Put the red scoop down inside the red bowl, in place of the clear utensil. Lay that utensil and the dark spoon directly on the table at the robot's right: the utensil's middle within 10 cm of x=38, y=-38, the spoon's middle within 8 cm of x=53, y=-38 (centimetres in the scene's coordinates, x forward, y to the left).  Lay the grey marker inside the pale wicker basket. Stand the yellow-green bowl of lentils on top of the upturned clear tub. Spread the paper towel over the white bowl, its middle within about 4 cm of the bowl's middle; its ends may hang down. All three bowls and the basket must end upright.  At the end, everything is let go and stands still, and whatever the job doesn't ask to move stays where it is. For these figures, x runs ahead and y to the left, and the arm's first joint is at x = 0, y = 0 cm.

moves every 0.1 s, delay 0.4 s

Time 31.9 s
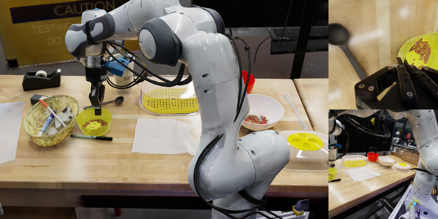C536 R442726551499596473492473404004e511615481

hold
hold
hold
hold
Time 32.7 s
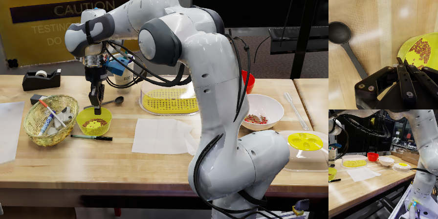C536 R442726551499596473493473404004e511616481

R518464497
R522446496
R532436504
R540434512
R553439522
R561445530
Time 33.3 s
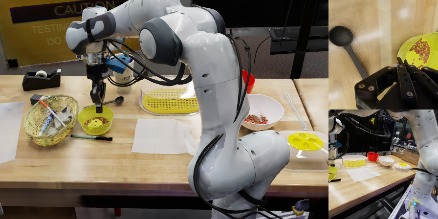C536 R444723552499596472492473404003e512615481

R567456536
R569465539
R569474541
R568480543
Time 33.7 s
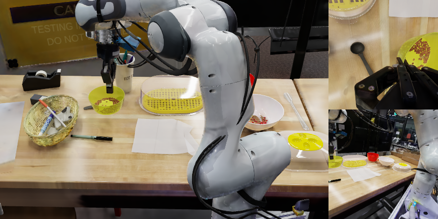C536 R456705558500596473492473404003e518610478

R566492545
R564502547
R554512542
R546517538
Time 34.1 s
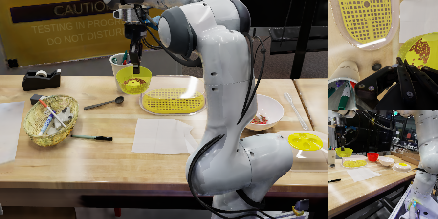C536 R478695571500596473491473404003e524609480

R532520529
R522520523
R512518515
R506516511
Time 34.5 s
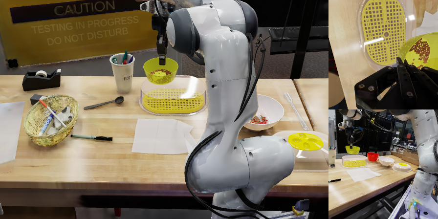C536 R501696586500596473491473404003e529615488

R502512507
R500510506
R500508506502499502497
R500506506503499502497
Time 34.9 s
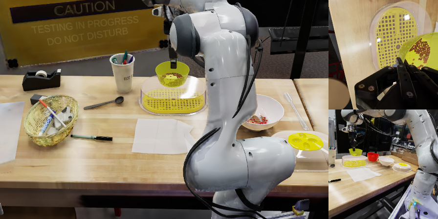C536 R508703590500596472491472404003e531620493

R499505506503500502497
R499504505502500502497
R499502503
R499501503
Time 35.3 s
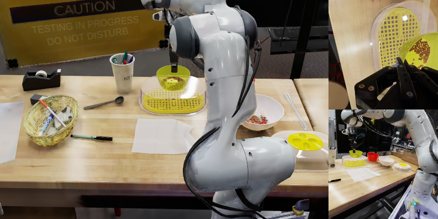C536 R508707591500596471492471405003e531622495

R499500504502500502497
R499499504503500502497
R499498504503500502497
R499498502
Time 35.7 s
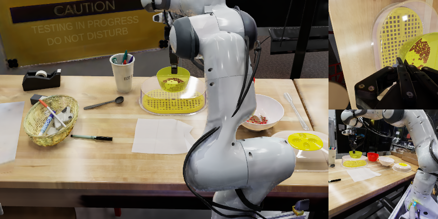C536 R508709591500596471492471405003e531623495

hold
R499499499
R499499497
R498500496
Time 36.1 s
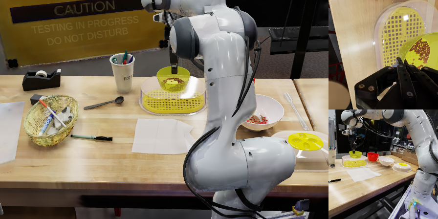C536 R508709592500596472492472404003e531623495

R498500496
R498500496
R498500496
R498500497
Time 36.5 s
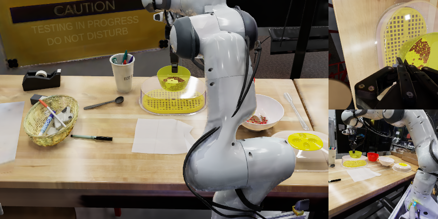C536 R509708593500596473492474404003e531622495

R498500498
hold
hold
hold
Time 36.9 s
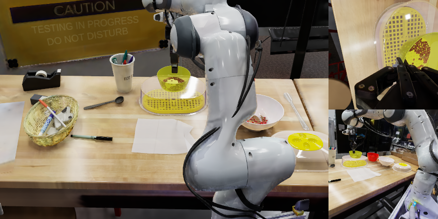C536 R509708592499596473493473404003e531622494

hold
R500500500500500500519
R500500501500500500519
R500500501500500500517
R501499501500500500508
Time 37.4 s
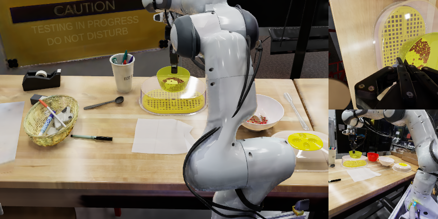C536 R508708592499596473493473404003e531621494

hold
hold
hold
hold
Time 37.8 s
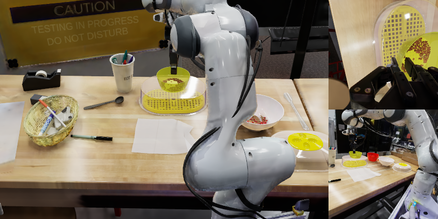C536 R508708592498596473493473404022e531621494

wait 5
R500488504
R500477507
R492462501
R484452495
R469457478501501499516
R457465463504502498516
R446477446504503497513
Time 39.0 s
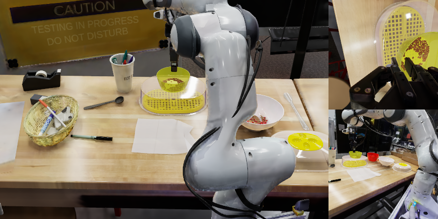C536 R508703593498597474493474404022e531620494

R441486434505503497500
R441498428506504497500
R444506426507505497500
R447513426508505497500
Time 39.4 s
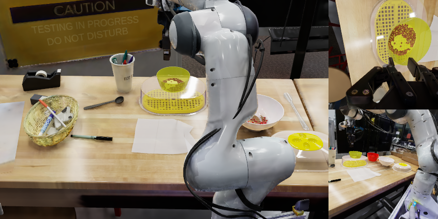C536 R499692589497597476495476403036e530616489

R450517426508505497500
R452522428509505496500
R453525431509505496500
R454529434509504496500
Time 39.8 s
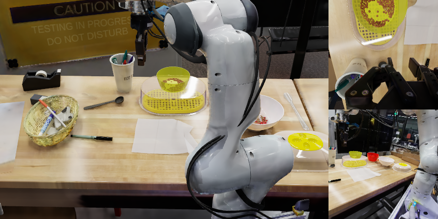C536 R477689572497598482494482402038e527605475

R455532438509504496500
R457536442509504496500
R458539446509504496500
R466535456509503497500
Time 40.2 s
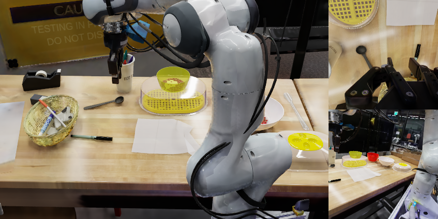C536 R458694551497599488492488401038e525598462

R472531464508503497500
R486520481506503498500
R496512493504503498500
R502507502504502498500
